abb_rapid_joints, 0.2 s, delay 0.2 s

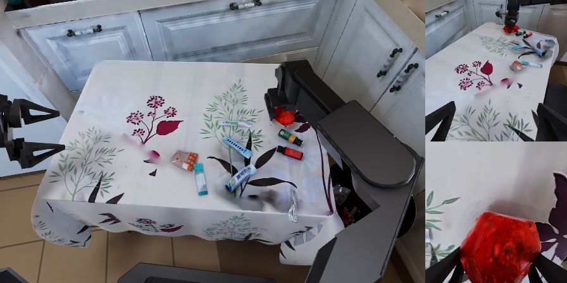R joints -107 23 117 -55 -116 -15 85, 711 -209 34, -3 -1 -100, 21 -98 0, 67. L joints 48 -66 -7 96 111 -34 -79, 502 333 195, 46 -79 -42, -87 -50 0, 99. Torso joints 300. Base. Camera 208 -78 677, 52 9 -85, 11 -99 -4
T_ROB_R: MoveAbsJ [-107.1,22.6,116.5,-55.3,-115.9,-15.3,85.2], vmax, fine, tool0;
T_ROB_R: g_MoveTo 66.6;
T_ROB_L: MoveAbsJ [47.6,-66.2,-7.1,95.6,111.5,-33.8,-79.3], vmax, fine, tool0;
T_ROB_L: g_MoveTo 99.4;
Set_torso [300.0];
Set_base [0.0,0.0,0.0];

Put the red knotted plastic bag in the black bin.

T_ROB_R: MoveAbsJ [-110.1,22.0,116.1,-53.5,-115.9,-14.2,87.9], vmax, fine, tool0;
T_ROB_R: g_MoveTo 25.5;
